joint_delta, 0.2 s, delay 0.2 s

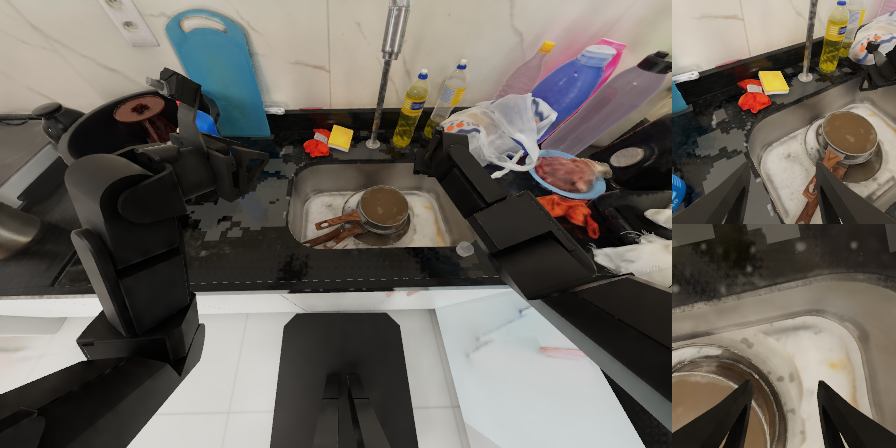R joints -37 22 32 -72 -31 -32 75, 677 -267 3, 38 -7 -92, -20 -98 -1, 44. L joints 12 -21 0 138 38 -2 -78, 480 165 248, 80 -45 -40, -49 -87 -1, 45. Torso joints 29. Base. Camera 217 23 467, 50 0 -87, -1 -100 -1

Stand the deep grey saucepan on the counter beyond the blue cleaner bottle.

R499500502500500497502502 L500500500500500504497501 T494 B500500500
